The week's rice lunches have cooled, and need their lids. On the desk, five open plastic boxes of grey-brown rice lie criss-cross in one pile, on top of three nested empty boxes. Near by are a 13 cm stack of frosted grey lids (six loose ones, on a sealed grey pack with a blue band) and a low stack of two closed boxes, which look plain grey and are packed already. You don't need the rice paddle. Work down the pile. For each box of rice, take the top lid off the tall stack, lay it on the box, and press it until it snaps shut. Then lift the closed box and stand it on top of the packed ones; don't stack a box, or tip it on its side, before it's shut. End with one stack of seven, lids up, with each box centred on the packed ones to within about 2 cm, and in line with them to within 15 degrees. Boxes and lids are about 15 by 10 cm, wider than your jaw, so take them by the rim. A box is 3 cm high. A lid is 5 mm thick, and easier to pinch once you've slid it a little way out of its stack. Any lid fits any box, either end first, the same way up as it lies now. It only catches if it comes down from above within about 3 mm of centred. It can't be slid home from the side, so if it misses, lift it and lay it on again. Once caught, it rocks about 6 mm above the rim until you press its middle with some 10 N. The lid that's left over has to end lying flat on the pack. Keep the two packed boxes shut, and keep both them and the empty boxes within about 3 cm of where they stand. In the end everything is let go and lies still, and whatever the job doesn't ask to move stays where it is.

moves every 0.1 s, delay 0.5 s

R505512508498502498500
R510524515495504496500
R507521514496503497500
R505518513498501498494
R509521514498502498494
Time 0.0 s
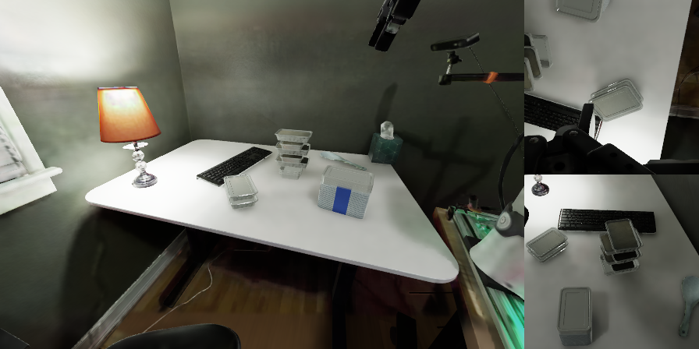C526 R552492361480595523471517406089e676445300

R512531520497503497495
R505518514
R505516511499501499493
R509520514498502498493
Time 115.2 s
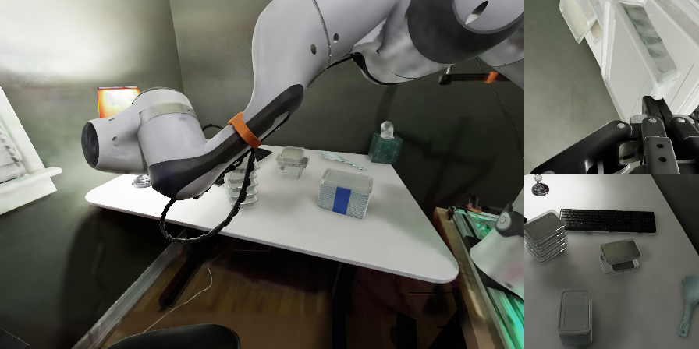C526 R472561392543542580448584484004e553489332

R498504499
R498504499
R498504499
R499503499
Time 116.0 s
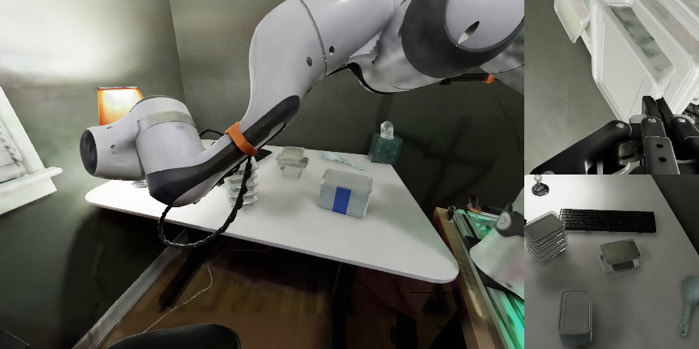C526 R471563392543542580448584484004e552491331

R500503500499500500511
R503499501
hold
hold
hold
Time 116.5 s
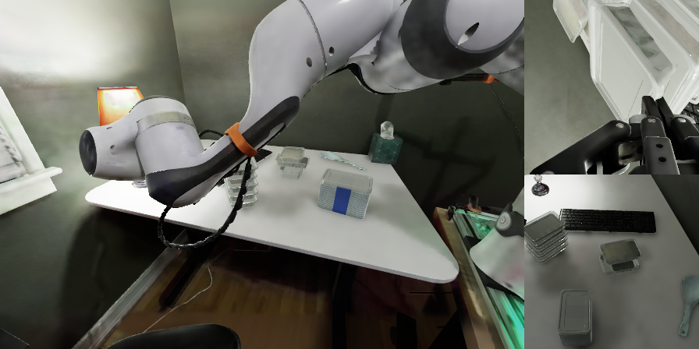C526 R470564391542543580447583483013e552492331

hold
hold
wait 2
R495497493
R490494485
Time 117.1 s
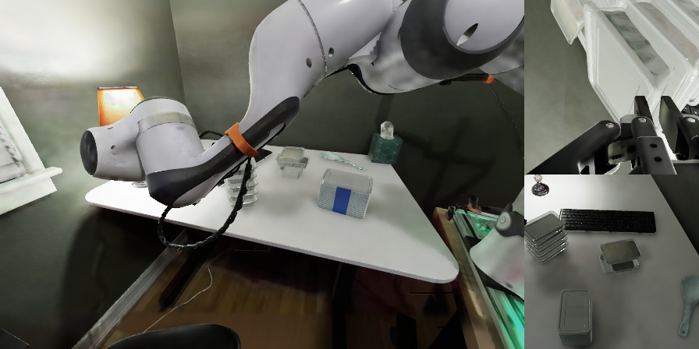C526 R470564391543543580447583483015e552492331

R499485485495497502500
R506487493494497502500
R519480500489495504500
R527487501489494504507
R536493497489494503507
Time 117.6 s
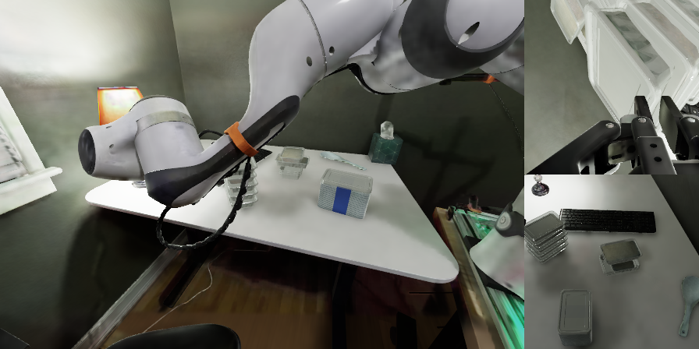C526 R469562389542543580447583483015e553489332

R540497498490495503506
R523500500493497503500
R523501500494497502511
R528503499492497502511
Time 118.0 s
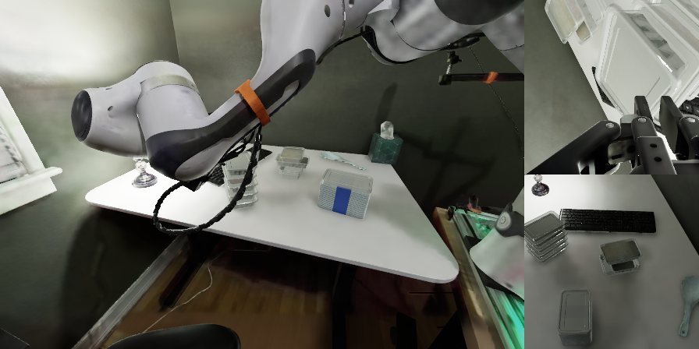C526 R474555387535555576446578469017e560474335

R537502500490496503509
R527498502493497503500
R524502499494498502510
R527505498493498501509
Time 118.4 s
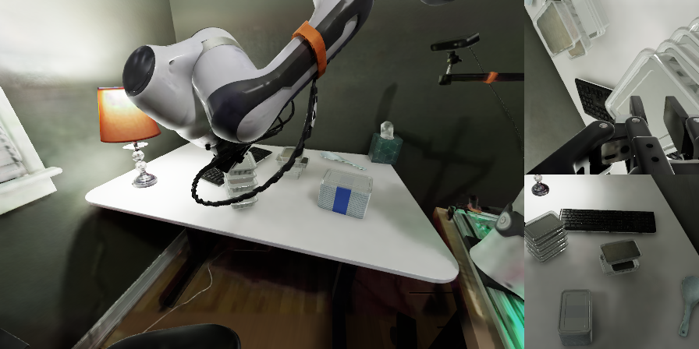C526 R486554386530564571446573458024e575454339

R537503501491497502508
R526500502494498502500
R524503499494498502509
R526506499493498502509
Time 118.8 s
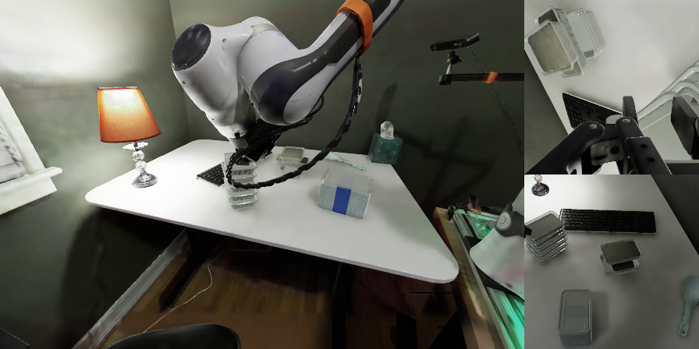C526 R498554386525572565446566448035e587444339

R537505502491497503507
R525502501494498502500
R522504499494498502500
R526506500493498502500
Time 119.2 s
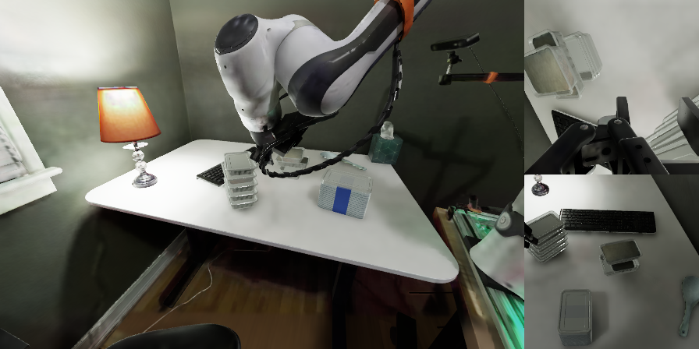C526 R509555386521578559447560440044e597437336

R537506502491497503500
R525503501494498502500
R521504499494499502508
R525507500492498501508
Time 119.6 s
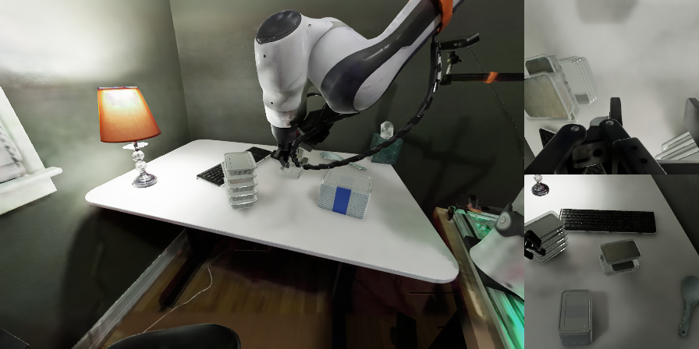C526 R521557387518583552448553433052e607433332

R535508502490497503507
R523503501494499503500
R520505500494499502500
R525508501492498501500
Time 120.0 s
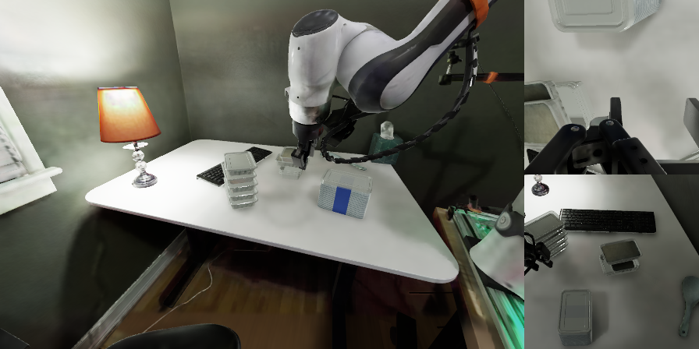C526 R533559387515588545449545427053e615430327

R534510502489498503500
R522505501493498503500
R518508500493498502500
R519511500492498502500
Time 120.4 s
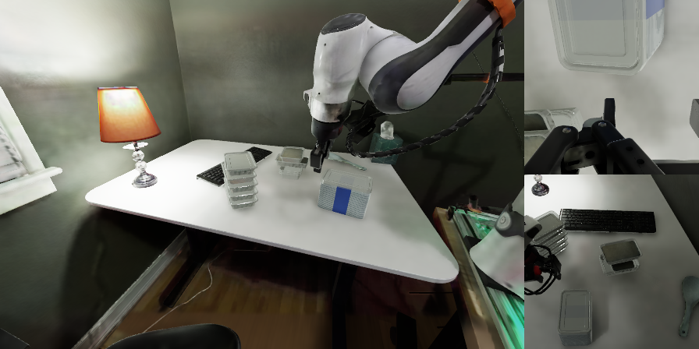C526 R544562387512593536450537422060e622429323

R523513502490499503500
R517508501493499503500
R506503499496499501500
R502505500497499501500
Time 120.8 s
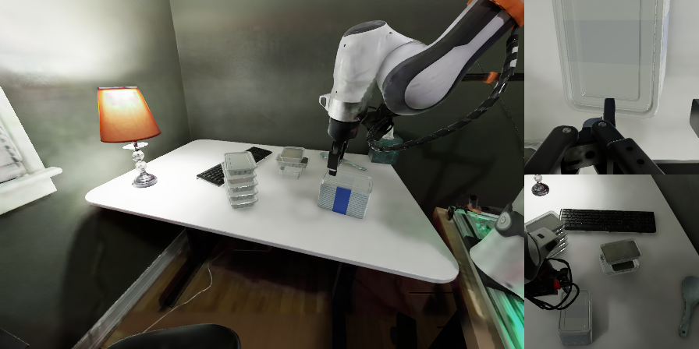C526 R556566388509596525452527417060e626428322

R501509501496499501500
R502511502496500501500
R500509501497500501500
R499506501498500501500
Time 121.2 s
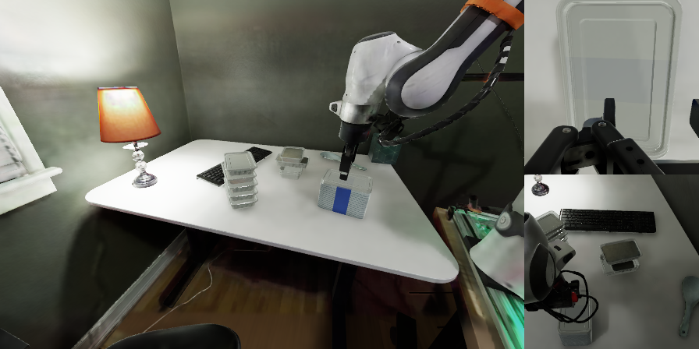C526 R564570388507599515453517413060e627428324

R499504502498500501500
R498505502
R497506501
R497506501
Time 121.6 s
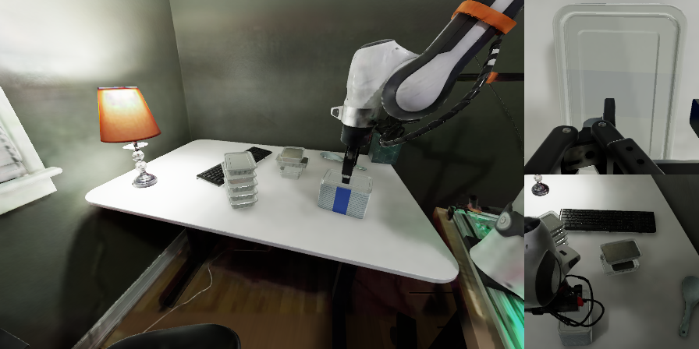C526 R565574388506599511453513412060e626429326

R498503502
R498500503
R498499503
R498499503
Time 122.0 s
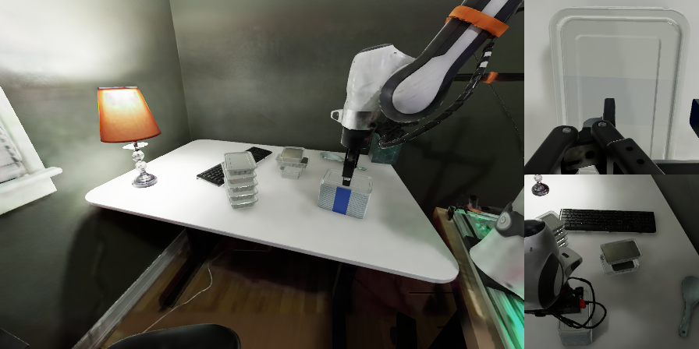C526 R566576388506599509454511412060e625429328

R499499502
R499500502
hold
hold
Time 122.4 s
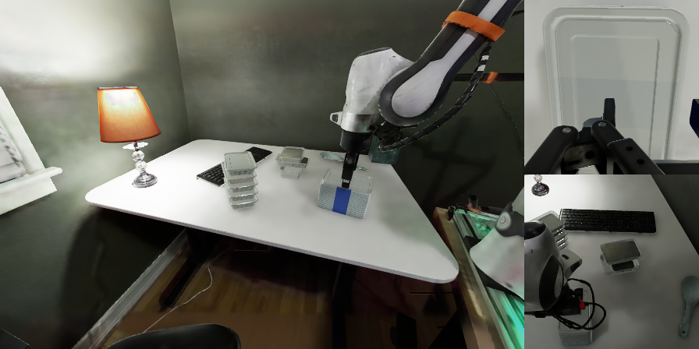C526 R565577388506599509453511412060e624429329

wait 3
R501499503
R502499506
R504499510
R506500511
R507500511
R507500511
R504500506
R501500503
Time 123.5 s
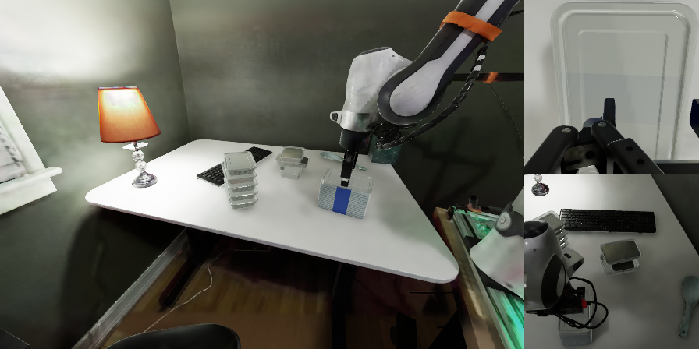C526 R566577390505599509453511412060e624429330

R499496498
R499492498
R500480498495500503500
R501470498489500506500
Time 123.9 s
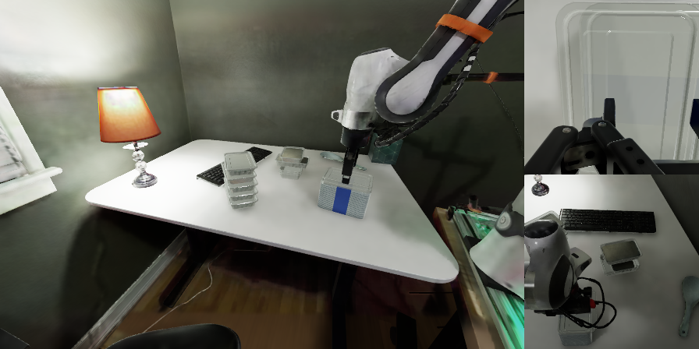C526 R568577394506599509453511412060e624429331

R502466500484500508500
R502468500483500509500
R502474501483499509500
R503476501484499509500
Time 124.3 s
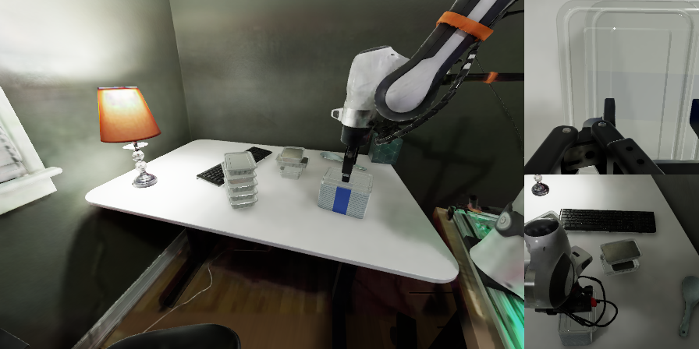C526 R568574394505600508453509412060e626429329

R503478501484499509489
R503480501484500510489
R503483503483500509484
R503483503483499509493
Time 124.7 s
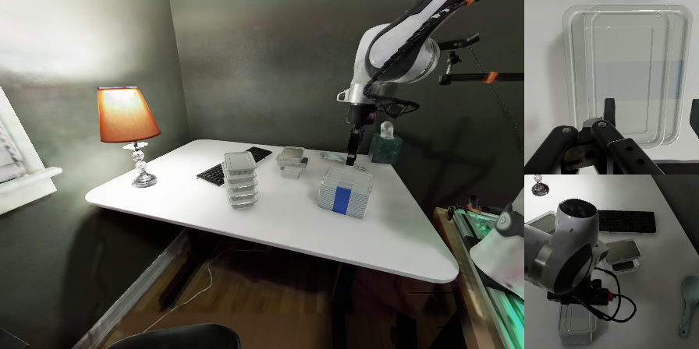C526 R569561395492599485453484413060e633429326

R502484504484499509486
R503485504484500510493
R503487503484500510486
R503488504484499510492
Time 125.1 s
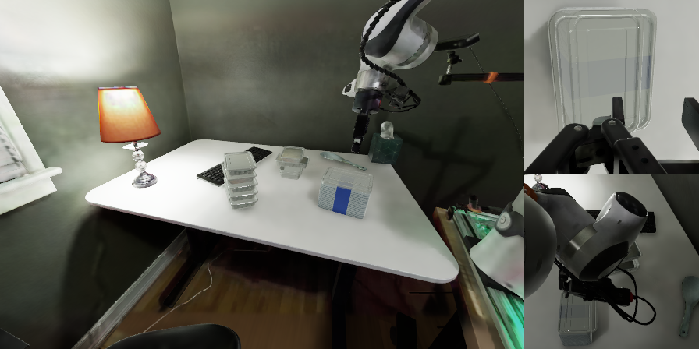C526 R571553395480591464456459420049e633429330

R502489504484499510493
R502489503484500510500
R501491503484500510488
R500493502484500510488
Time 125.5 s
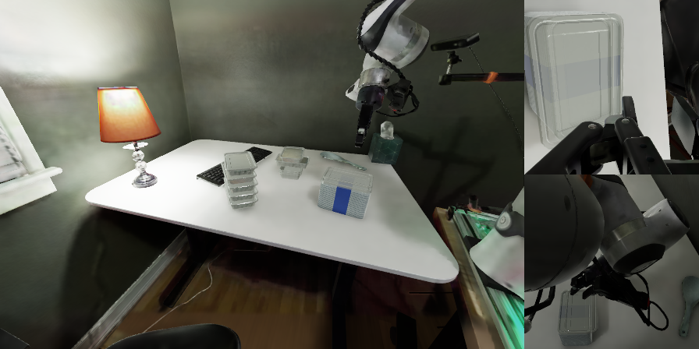C526 R573548396470577444463436433034e627431339

R498496502491500506490
R498498502498500502500
R497495499
R498496498
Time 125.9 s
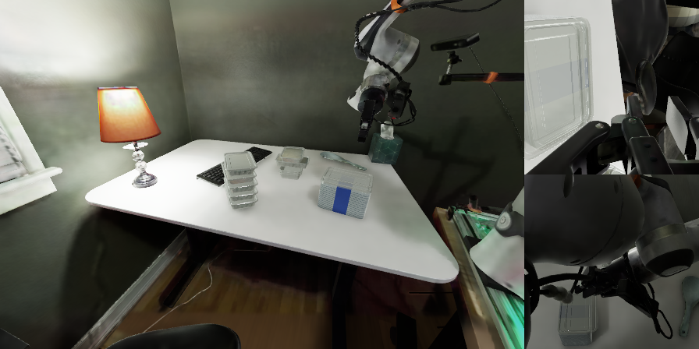C526 R575544397461558428472418449025e619435350

hold
hold
hold
hold
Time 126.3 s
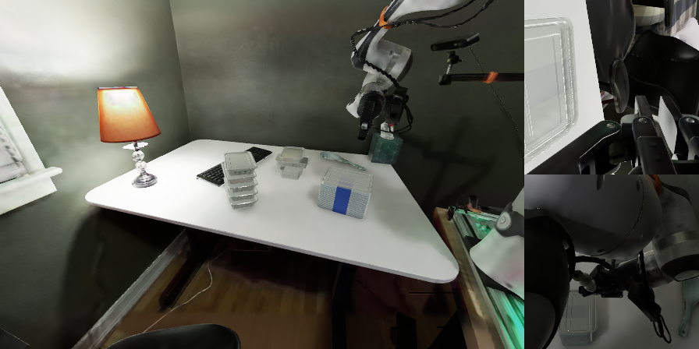C526 R574543398459551424476414456015e614438356

hold
R504510509494500504500
R508520519489500507500
R509525523488500506500
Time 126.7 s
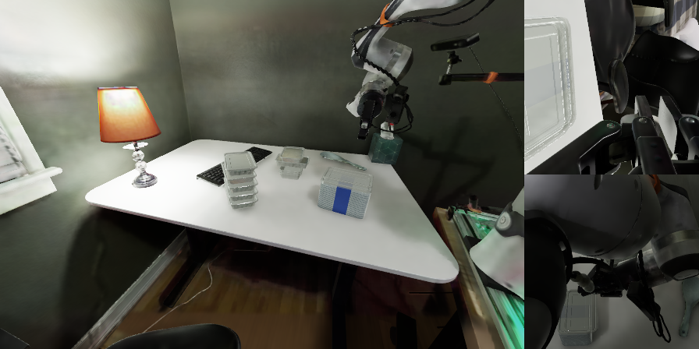C526 R574544398459550424476414456015e614439358

R504525519490499505500
R501521516492498505500
R505528518490499506500
R505522513493500504500
R501519511494500503500
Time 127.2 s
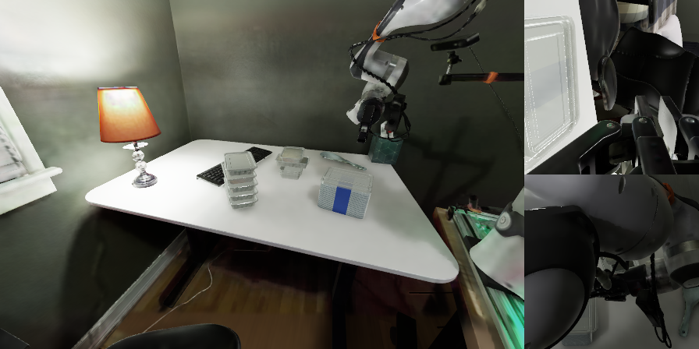C526 R577551403455537419482407467015e610447368

R499519511493499503500
R502531513489499505500
R504526510492500504500
R499515505494500504500
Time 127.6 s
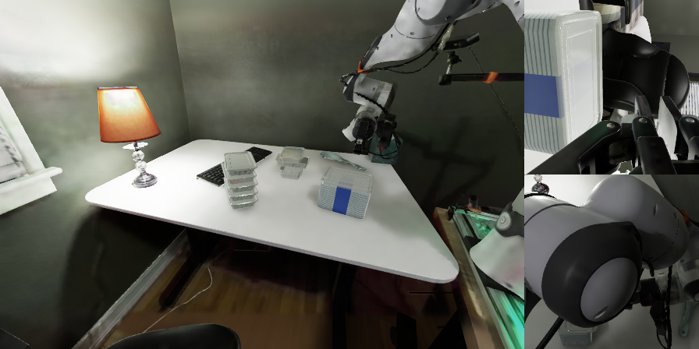C526 R578562408453524415489403479015e606463383

R494508501494499504500
R495518497491499504500
R499520499492500504500
R500507502496500502500
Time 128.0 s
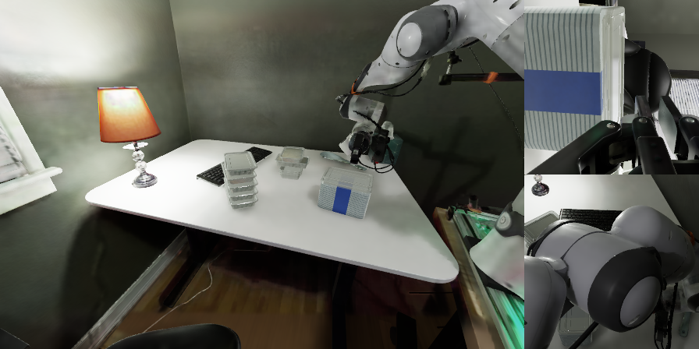C526 R579572412452511413495401490015e607478392

R497499500
R496498494
R496500491
R497501492
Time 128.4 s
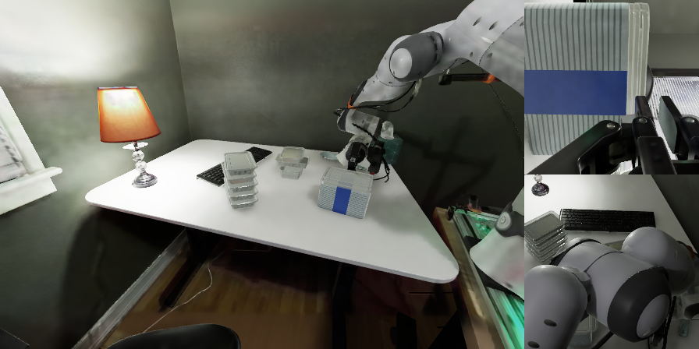C526 R577578411452500412501400500015e609488396

R497501493
R496501493
R497501494
R499500497
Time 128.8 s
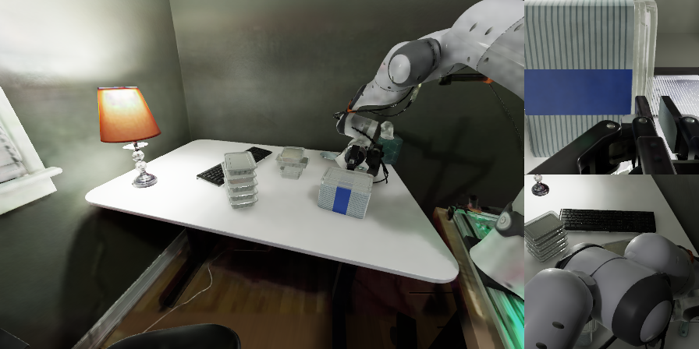C526 R576577410452499412501400501015e609490397

hold
hold
hold
hold
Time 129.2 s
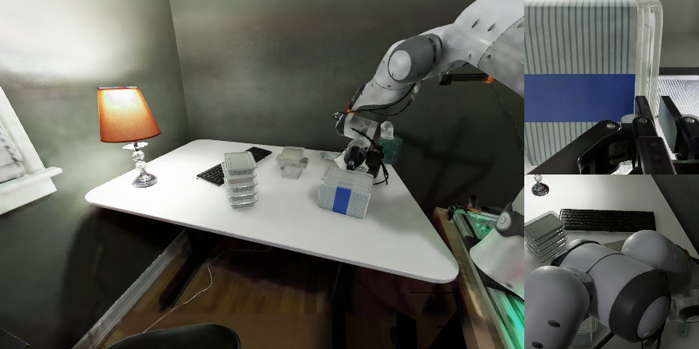C526 R575577407453499412501400501015e608488396

R501500500501500500486
R501500500501500500486
R500500499500500500488
R500500499
R499494500501502500500
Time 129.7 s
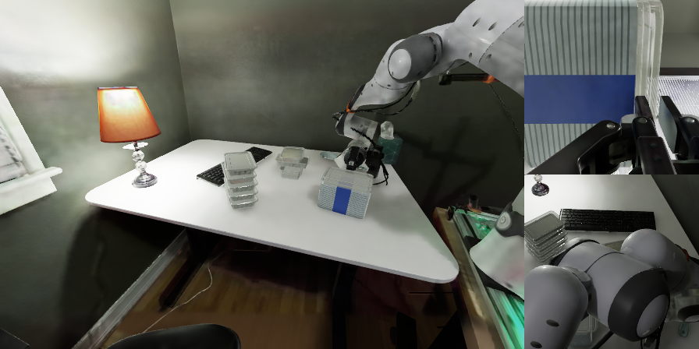C526 R575577407452499412501400501015e608488396

R499487502502505499500
R493480508504512497500
R488479512505516496499
R482481516505518496499
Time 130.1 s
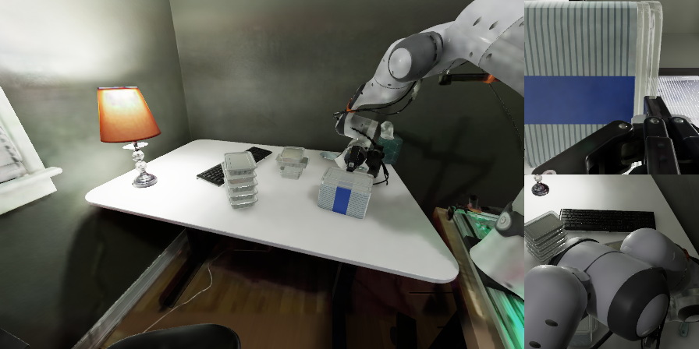C526 R575577407453500412501400500002e608486396

R479482518505517495499
R476484522505517495499
R476483523505517495499
R485489514502511497499
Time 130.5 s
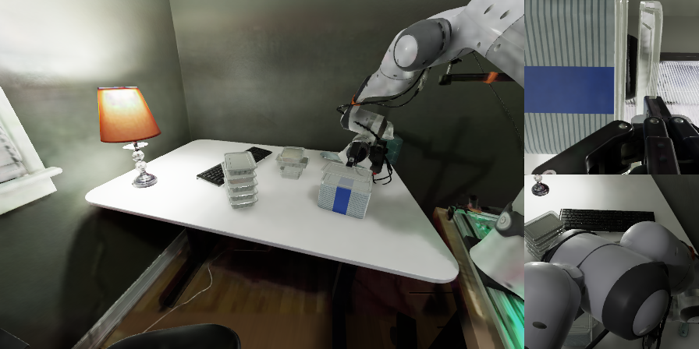C526 R573570410441506420497400495002e609477392

R486491514502510497499
R481490520502513496499
R483489518502512496499
R483486515502511496499
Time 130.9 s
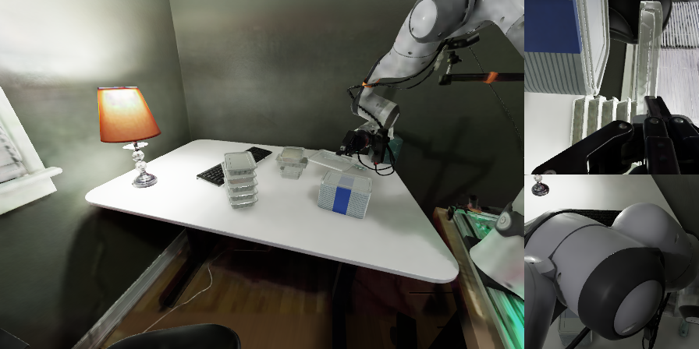C526 R564563420424516437489401489002e610465386

R481490521502513495499
R484491518502511496499
R483488515502511496499
R481490522501514495499
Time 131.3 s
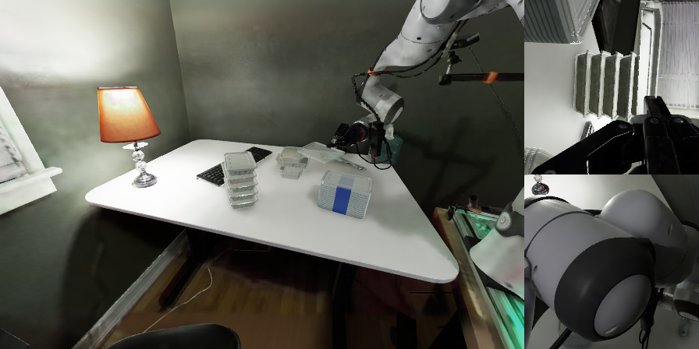C526 R557559426416522450482402489002e610458380

R484491518501511496499
R482489516501511495499
R482491522501515495499
R486491516501511496499
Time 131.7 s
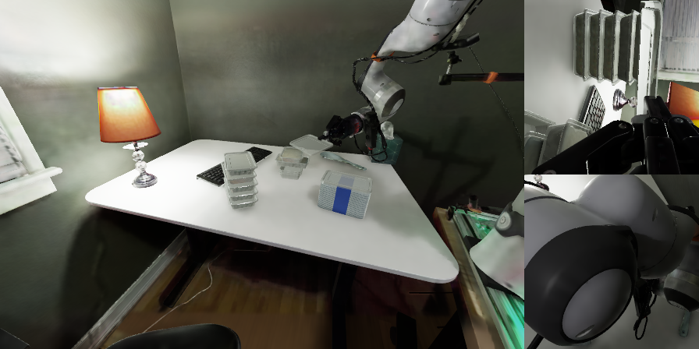C526 R551555434411528464474404489002e610451373

R484490512500509496499
R488494518500512496499
R487493517501512496499
R486492510500509496499
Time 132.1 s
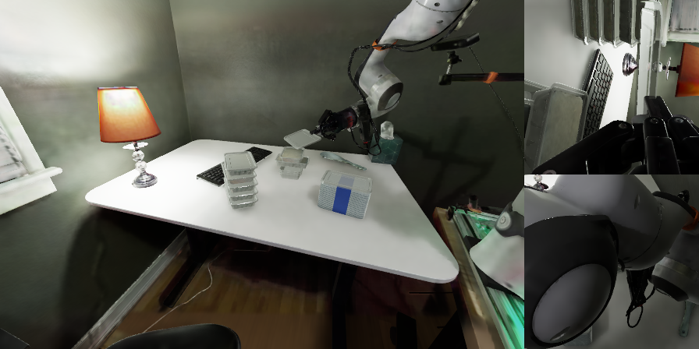C526 R544552443408535483465406493002e610446367

R491495511500509497499
R493495510500508497499
R493496506500507498499
R494497506500506498499
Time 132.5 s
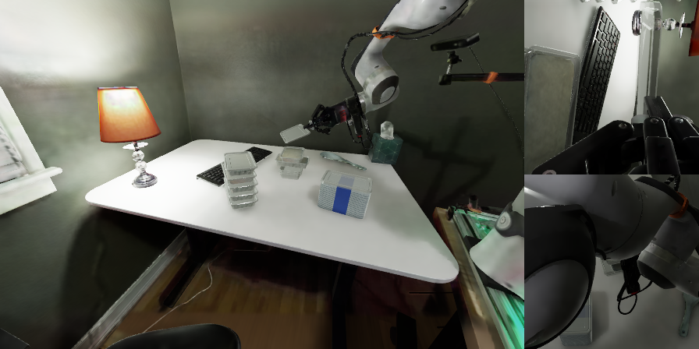C526 R538548449409541496459409498002e610443362

R496498506499507498499
R496497506499508497499
R495496506500510496499
R495497504500509497499
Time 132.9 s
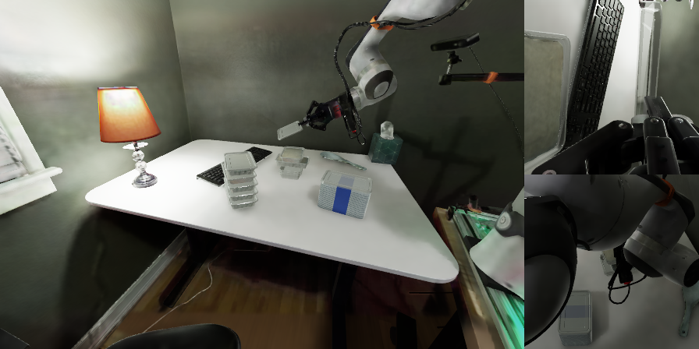C526 R535546452411545506455411502002e609440358

R497498501499505498499
hold
R502499502
hold
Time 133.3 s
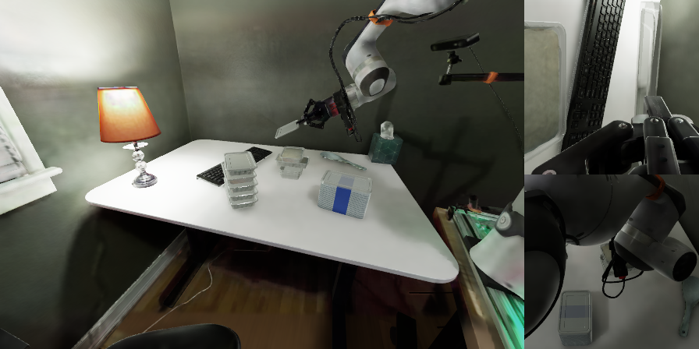C526 R533545455414549515452413508002e609439355

hold
hold
hold
hold
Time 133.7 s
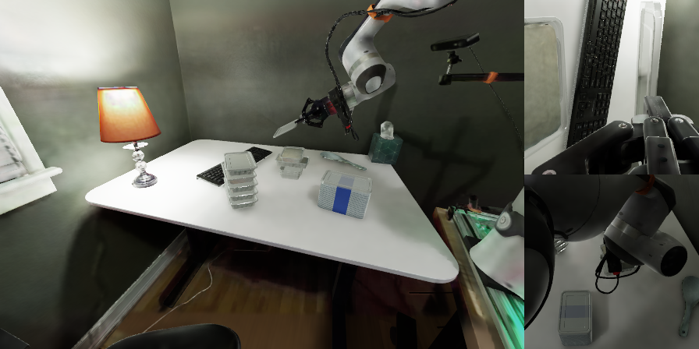C526 R533545455416551519450414511002e609438354

hold
R507512501502500506499
R515524502503500511499
R521535502504501515499
R518532502504501515499
R507518501503501509499
R505520502503501509499
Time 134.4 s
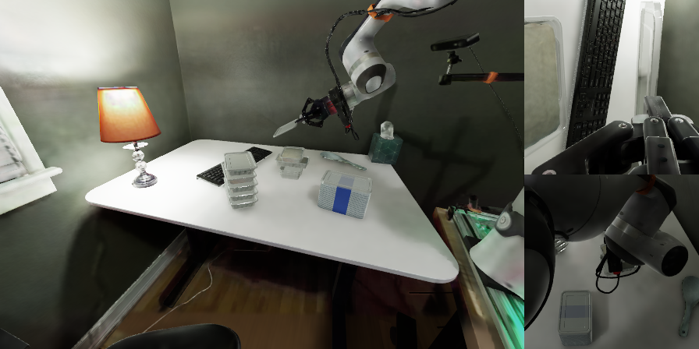C526 R533546455415549519452413510002e609440356

R505521502503502511499
R507529502503502513499
R507529502504501512499
R500517503503500507499
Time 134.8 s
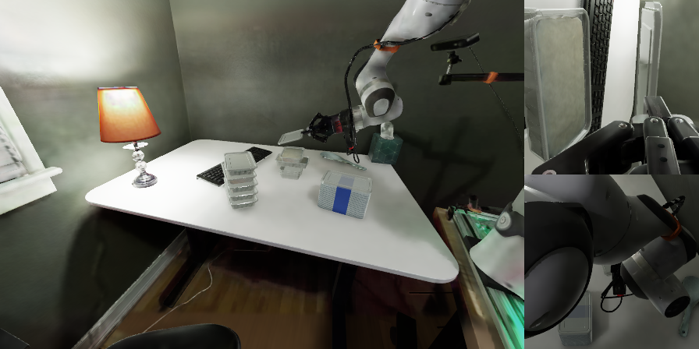C526 R540559456407531521470405507002e606447366

R499517502502501504499
R500513501
R500511502
R501505502
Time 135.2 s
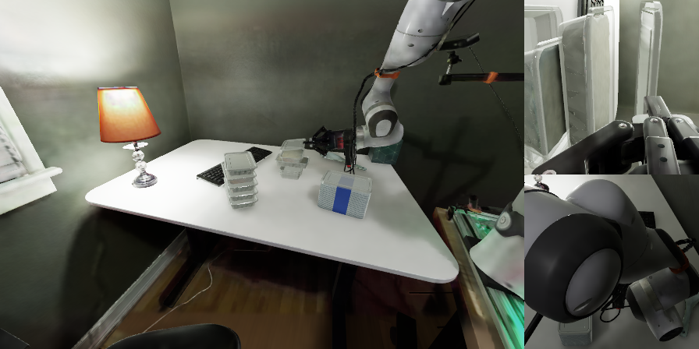C526 R543569456404514523486401504002e604456376

R499501502
R500498501500500500514
R500497501500500500506
R506498499500500500505
